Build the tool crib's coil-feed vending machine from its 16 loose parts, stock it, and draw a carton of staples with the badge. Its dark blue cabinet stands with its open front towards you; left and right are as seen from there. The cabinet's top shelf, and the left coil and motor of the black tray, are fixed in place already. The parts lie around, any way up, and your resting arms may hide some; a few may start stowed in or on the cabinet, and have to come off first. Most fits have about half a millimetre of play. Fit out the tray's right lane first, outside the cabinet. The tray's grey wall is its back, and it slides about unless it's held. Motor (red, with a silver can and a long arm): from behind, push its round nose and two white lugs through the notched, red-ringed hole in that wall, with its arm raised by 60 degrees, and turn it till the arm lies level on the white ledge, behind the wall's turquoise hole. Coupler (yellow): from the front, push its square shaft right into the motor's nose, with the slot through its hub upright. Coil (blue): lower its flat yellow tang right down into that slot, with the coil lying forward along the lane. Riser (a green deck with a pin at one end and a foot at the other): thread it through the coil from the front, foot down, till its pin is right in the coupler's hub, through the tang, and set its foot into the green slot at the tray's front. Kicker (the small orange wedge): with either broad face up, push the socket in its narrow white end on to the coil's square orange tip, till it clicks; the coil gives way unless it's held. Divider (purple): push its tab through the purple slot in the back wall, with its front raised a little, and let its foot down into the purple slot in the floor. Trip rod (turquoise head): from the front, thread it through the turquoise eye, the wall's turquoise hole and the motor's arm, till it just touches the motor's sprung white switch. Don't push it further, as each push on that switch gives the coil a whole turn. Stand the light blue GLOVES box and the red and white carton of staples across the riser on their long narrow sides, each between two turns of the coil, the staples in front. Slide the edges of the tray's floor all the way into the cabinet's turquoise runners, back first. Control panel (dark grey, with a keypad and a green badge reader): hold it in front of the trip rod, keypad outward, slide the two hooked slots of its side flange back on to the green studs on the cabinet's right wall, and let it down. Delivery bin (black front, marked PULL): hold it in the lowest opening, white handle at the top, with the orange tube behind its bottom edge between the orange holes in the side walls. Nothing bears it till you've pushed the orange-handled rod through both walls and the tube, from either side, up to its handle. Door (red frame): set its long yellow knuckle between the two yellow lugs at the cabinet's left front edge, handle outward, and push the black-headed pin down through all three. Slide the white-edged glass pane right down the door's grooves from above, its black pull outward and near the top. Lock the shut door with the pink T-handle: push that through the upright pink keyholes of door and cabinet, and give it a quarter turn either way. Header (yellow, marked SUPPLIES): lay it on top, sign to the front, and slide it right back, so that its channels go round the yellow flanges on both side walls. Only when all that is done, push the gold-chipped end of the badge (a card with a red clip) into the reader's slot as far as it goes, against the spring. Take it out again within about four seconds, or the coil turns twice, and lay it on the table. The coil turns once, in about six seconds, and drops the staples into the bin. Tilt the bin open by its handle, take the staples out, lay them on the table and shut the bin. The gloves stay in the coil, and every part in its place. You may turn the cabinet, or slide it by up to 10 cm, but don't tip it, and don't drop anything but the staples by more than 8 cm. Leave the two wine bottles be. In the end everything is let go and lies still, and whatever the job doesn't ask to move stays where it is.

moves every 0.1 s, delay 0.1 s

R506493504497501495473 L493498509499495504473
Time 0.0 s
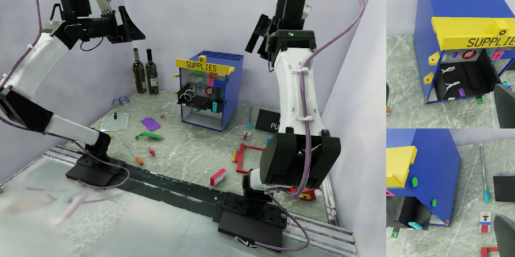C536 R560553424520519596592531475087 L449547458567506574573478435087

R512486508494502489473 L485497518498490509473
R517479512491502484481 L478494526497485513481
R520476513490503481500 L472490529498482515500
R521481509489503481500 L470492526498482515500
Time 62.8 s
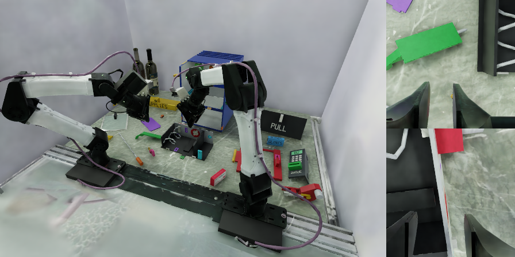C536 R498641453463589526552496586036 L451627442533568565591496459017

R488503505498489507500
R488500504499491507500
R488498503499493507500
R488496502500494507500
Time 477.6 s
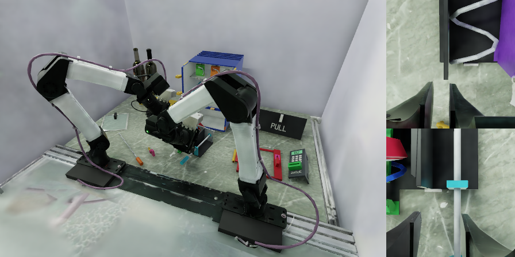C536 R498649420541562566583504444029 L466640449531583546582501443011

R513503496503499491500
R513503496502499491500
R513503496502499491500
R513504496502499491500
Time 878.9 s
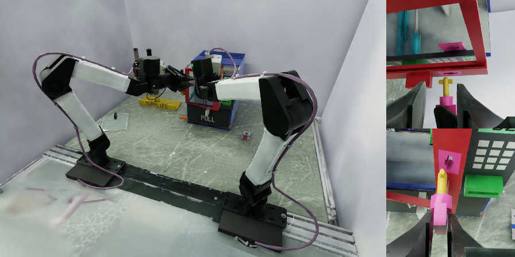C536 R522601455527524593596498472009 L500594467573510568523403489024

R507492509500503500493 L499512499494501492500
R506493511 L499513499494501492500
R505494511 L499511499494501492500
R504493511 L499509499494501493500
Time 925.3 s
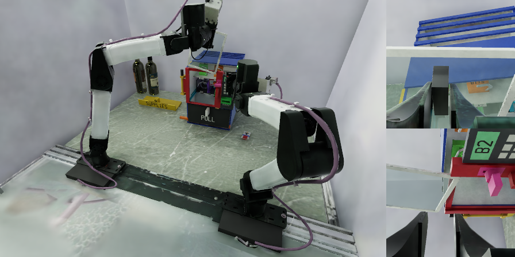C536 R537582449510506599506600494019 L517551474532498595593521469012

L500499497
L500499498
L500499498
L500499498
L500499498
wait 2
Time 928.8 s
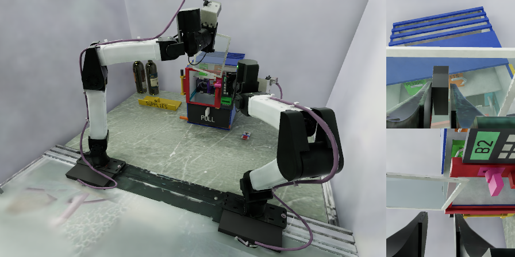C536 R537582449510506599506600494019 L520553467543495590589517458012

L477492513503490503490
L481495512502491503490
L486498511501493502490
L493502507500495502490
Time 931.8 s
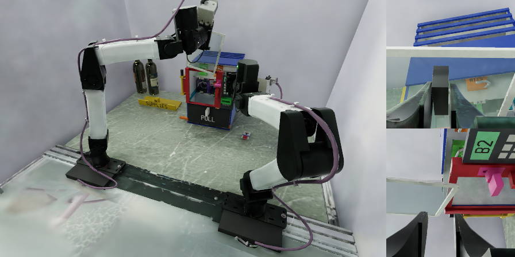C536 R537582449510506599506600494019 L515551470536494593592521466012

L496497503
L496497503
L496497503
L496497503
L496497502
L497497501
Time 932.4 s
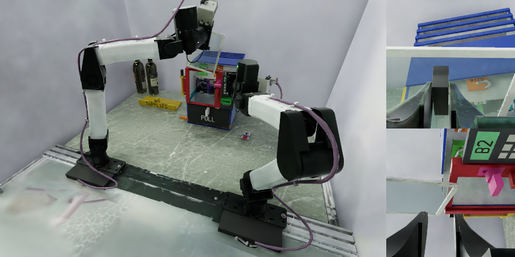C536 R537582449510506599506600494019 L514551471535494593592521466012

L498497500
L498497499
L498497499
L498497499
L498497499
L498497500
L498497500
L498497499
L498497499
L499497500
L499497500
L499498500
L499498500
L499498500
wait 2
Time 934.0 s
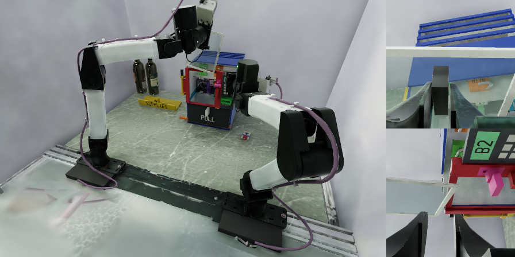C536 R537582449510506599506600494019 L514551471535494593592520467012

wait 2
L501500502
L502500505
L502500507499499501490
L503501509
L506504509
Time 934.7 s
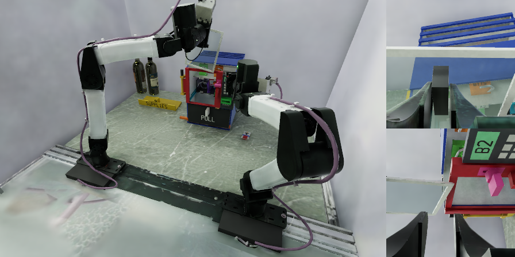C536 R537582449510506599506600494018 L513548472535493594593519467012

L510511509498499503490
L512517507498500505490
L514520505498500505490
L517522503498500506490
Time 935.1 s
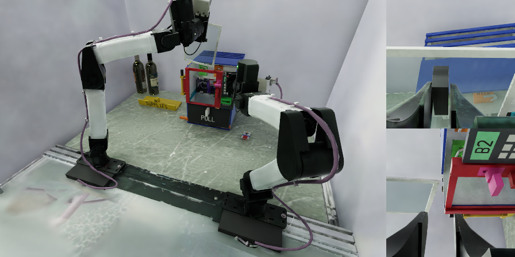C536 R537582449510506599506600494019 L511545474533492594593516468012

L520521502499500505490
L519520501499500505490
L519520500499500505490
L520517498499500504490
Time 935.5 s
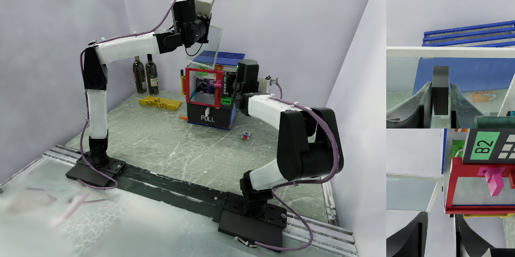C536 R537582449510506599506600494019 L513546474534493594593517468012

L518515498499500504490
L516516499499500504490
L514518499499500505490
L513519497499500505490
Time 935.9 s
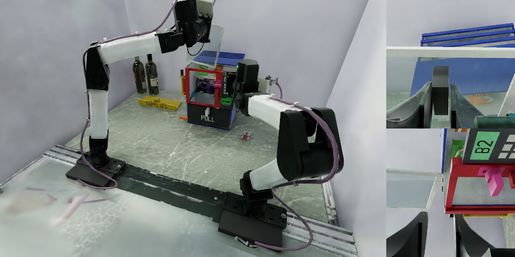C536 R537582449510506599506600494019 L514546475533492594593517468012

L513519495499500505490
L513519496499500505490
L513519496499500505490
L513519496499500505490
L513519496499500505490
L513519496499500505490
L512518497499499505490
L509516500499499504490
L504510501499499503490
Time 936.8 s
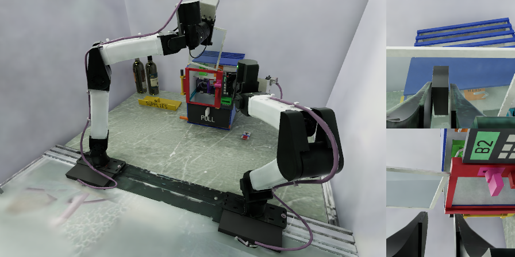C536 R537582449510506599506600494018 L517549473534494594593519467012

L499503502
L499501501
L499501501
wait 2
L495502502499500497490
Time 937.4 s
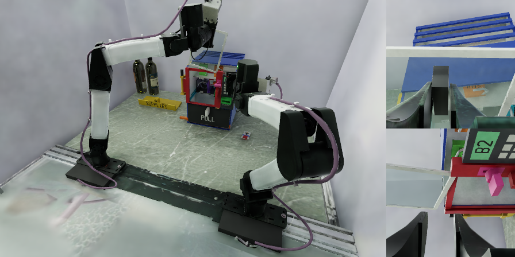C536 R537582449510506599506600494018 L518550473534495594593520468012

L491503503498500494490
L488504504497500491490
L484497504497500486490
L483491503497501484490
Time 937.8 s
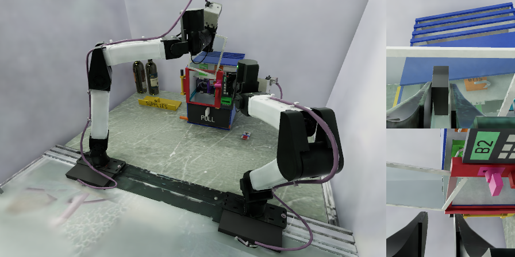C536 R537582449510506599506600494018 L517554474533497594593520468012

L483493504496500483490
L484496505496500485490
L485499506496500486490
L487498505497500488490
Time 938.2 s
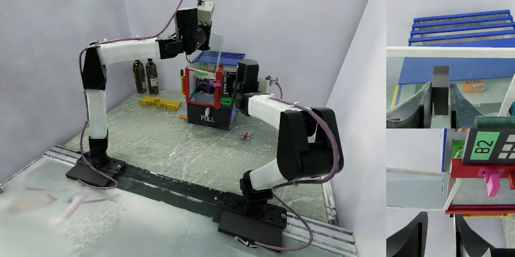C536 R537582449510506599506600494018 L514553474534495594594511466012

L489499504497499490490
L491502503498499492490
L492503502499500494490
L493504501499500495490
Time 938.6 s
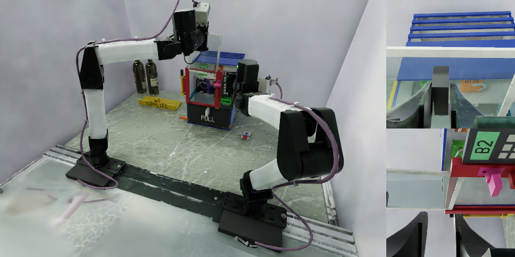C536 R537582449510506599506600494018 L512555475533496594594505467012

L494505501499500495490
L494503501500500496490
L494504500500500497490
L495505500500500497490
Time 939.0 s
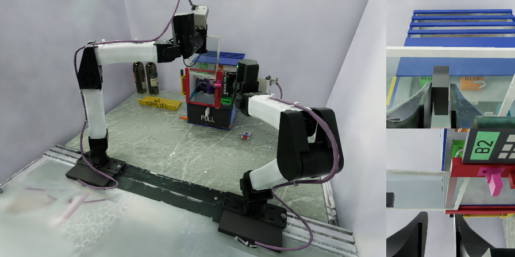C536 R537582449510506599506600494018 L512557475532495594595503468012

L495504500
L495502500
L495500500
L495499500
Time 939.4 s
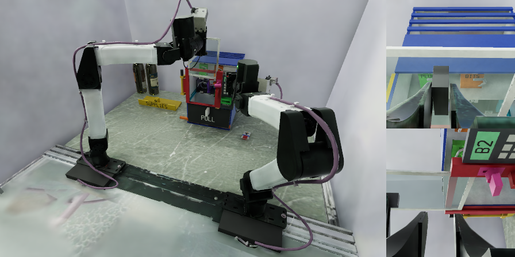C536 R537582449510506599506600494018 L512559475532495595595503468012

L495498500
L495498500
L495497500
L495497500
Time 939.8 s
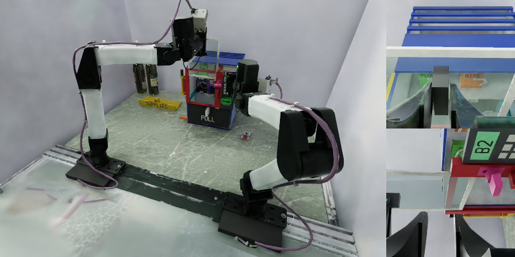C536 R537582449510506599506600494018 L511559475532495594595502468012

L496496501
L496495500
L497495500
L497495500
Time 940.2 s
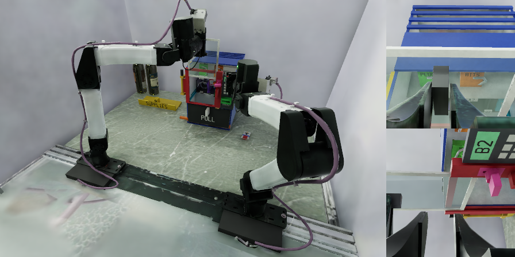C536 R537582449510506599506600494018 L511560475533495594595501467012

L497495500
L497495500
L498495500
L498496500
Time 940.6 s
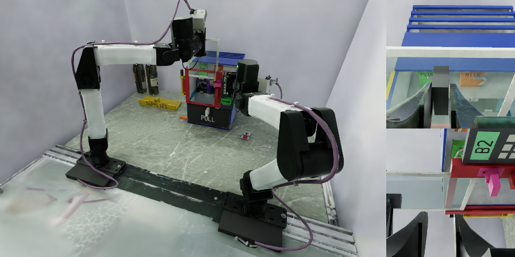C536 R537582449510506599506600494018 L511560475533495594595501467012

L498496500
L498496500
L498496500
L499497500
L499498500
L500498500
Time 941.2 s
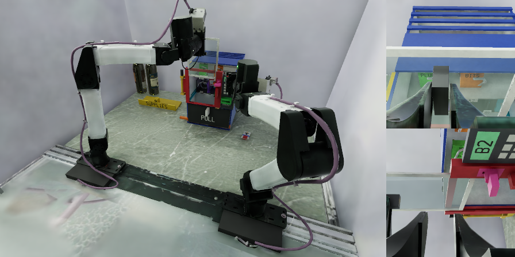C536 R537582449510506599506600494018 L511559475533495594594501467012

L500498500
hold
L500498500
L500498500
L501502500
L501506501
L501509500
L501512500
L502514501
L503518501
L503520501
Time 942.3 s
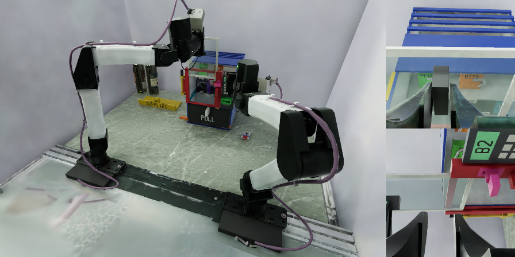C536 R537582449510506599506600494018 L510559475533493594594499467012

L504522501
L505522502499500503490
L505522502498500504490
L505522502498500504490
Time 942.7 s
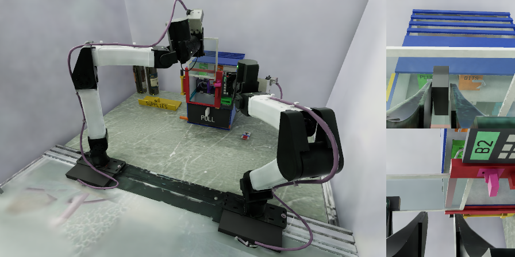C536 R537582449510506599506600494018 L510559475533492594594498467012

L505523502498500504490
L505523502498500504490
L505523502498500504490
L505522502497500504490
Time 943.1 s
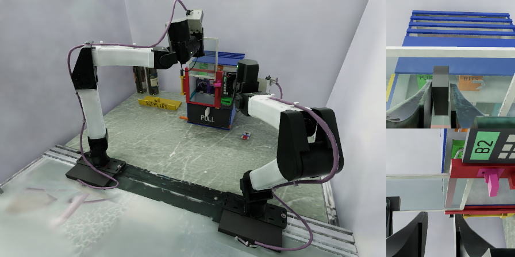C536 R537582449510506599506600494018 L510559475533491594594498466012

L505522503497500505490
L505522502497499505490
L506518502497499505490
L506514502497500505490
L507511502497499506490
L508507502497500506490
L509504501497499506490
L509500501498499506490
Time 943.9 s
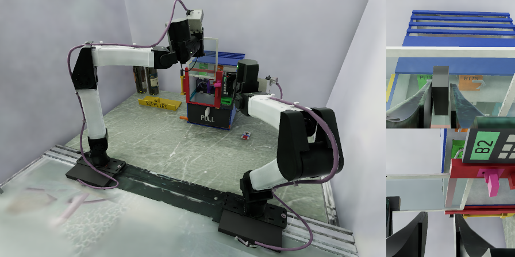C536 R537582449510506599506600494018 L510559475533492594594498466012

L508500500499500505490
L507500500500500504490
L506503499500500503490
L506507499500500503490
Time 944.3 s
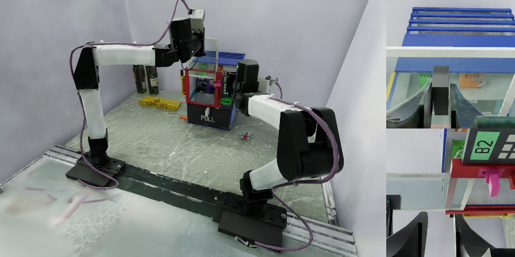C536 R537582449510506599506600494018 L510559475533494594594500467012

L506510499
L506514499500500503490
L506515499
L506514499
L505512499
L505511499
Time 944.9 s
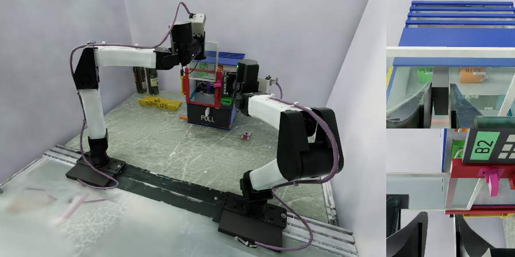C536 R537582449510506599506600494018 L511563475533495594594501467012

L505508499
L505504499
L504501499
L504501499
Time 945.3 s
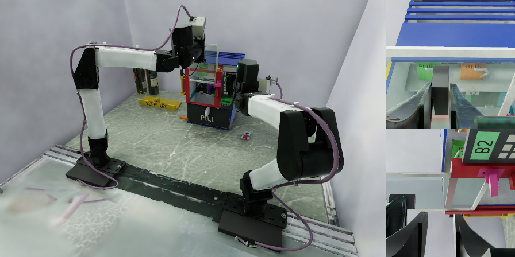C536 R537582449510506599506600494018 L511565475533495594594501467012

L504501499
L504501499
L504501500
L502500500
L502500500
L502500500
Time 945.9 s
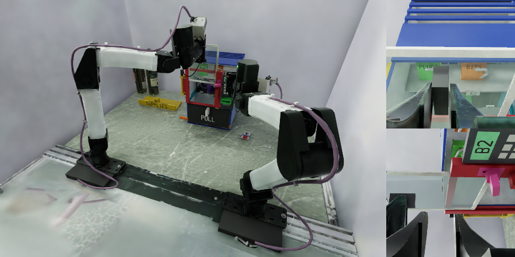C536 R537582449510506599506600494018 L511565475533495594594502467012

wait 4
L501500499
L500500498
hold
hold
L499508500
L499515500
L499521499
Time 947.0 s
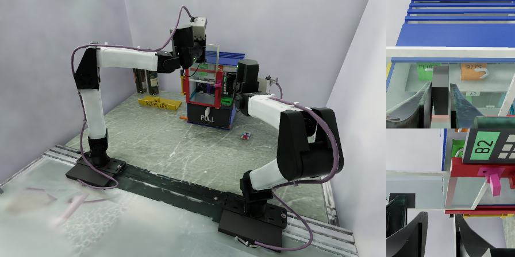C536 R537582449510506599506600494018 L511565475533494594595502468012

L499525499
L499523499
L499518499
L499516499
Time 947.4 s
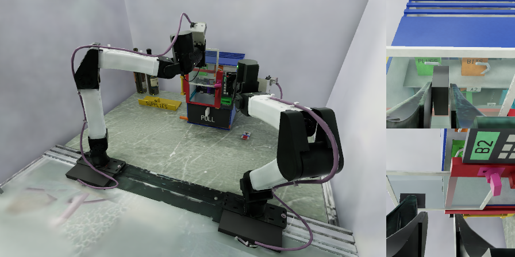C536 R537582449510506599506600494018 L511570475532493594595502468012

L499517499
L499519500
L499520499
L499520499
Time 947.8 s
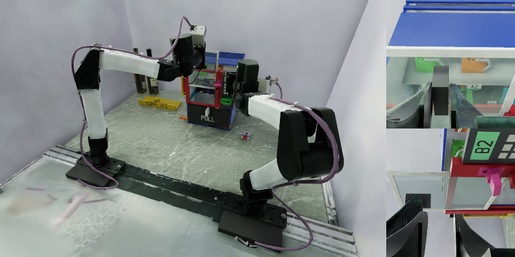C536 R537582449510506599506600494018 L511572475532493595595501468012

L500517499
L500514499
L500511499
L500511499
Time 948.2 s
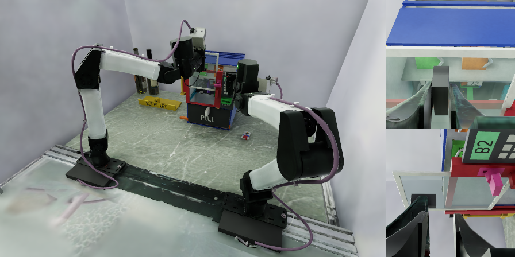C536 R537582449510506599506600494018 L511574475532493595595501468012

L499511499
L499511499
L500508499
L500505500
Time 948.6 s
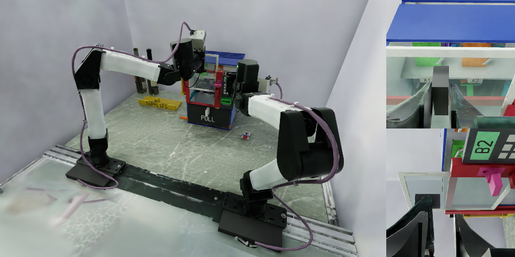C536 R537582449510506599506600494018 L511575475532493594595501468012

L499503500
L499503500
L500503499
L500502499
hold
L499502500
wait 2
